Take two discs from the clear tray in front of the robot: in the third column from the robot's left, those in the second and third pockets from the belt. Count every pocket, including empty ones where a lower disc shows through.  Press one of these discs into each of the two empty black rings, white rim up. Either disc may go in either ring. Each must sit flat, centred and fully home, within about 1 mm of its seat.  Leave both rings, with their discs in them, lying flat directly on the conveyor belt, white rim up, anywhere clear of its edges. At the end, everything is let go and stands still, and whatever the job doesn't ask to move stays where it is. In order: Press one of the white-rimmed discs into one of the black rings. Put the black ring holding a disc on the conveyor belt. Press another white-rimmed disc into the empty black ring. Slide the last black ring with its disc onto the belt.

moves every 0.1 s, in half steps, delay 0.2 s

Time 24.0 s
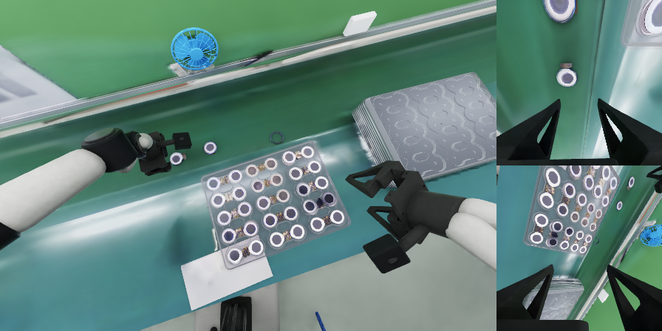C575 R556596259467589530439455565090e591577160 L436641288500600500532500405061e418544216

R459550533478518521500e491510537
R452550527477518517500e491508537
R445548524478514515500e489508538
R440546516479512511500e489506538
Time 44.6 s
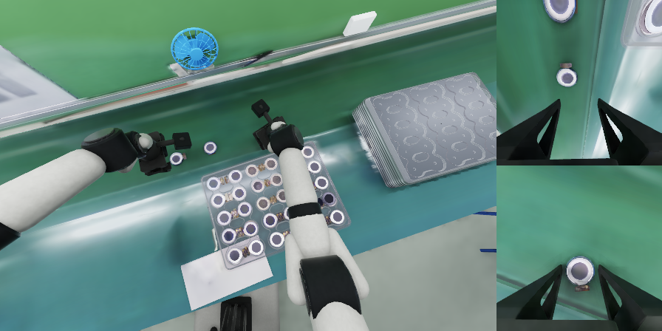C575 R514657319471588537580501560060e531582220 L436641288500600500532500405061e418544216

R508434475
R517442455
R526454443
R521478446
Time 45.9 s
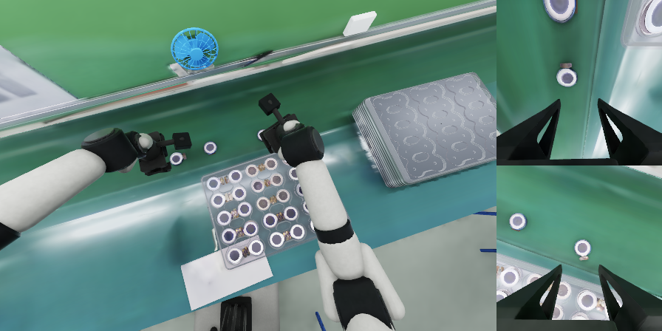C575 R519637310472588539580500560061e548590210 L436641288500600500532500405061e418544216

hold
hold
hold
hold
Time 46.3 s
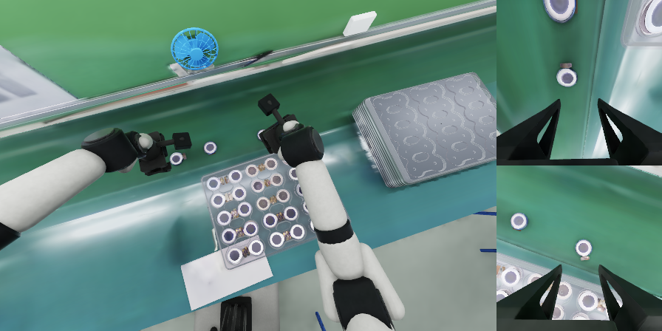C575 R518637310471588538580500560061e548590210 L436641288500600500532500405061e418544216

hold
hold
hold
hold
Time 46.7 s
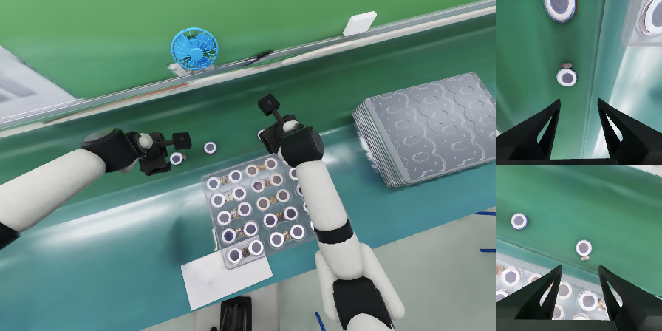C575 R518637310471588538580500560061e548590210 L436641288500600500532500405061e418544216

hold
hold
hold
hold
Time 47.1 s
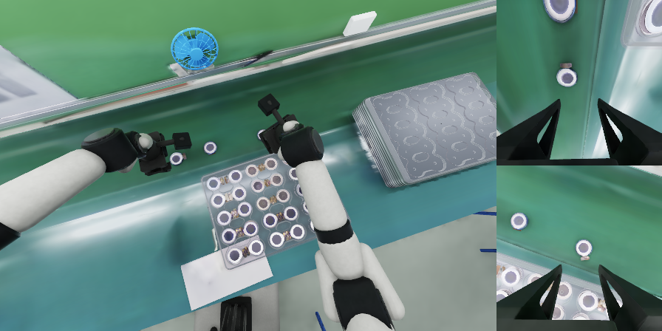C575 R518637310471588538580500560061e548590210 L436641288500600500532500405061e418544216

done
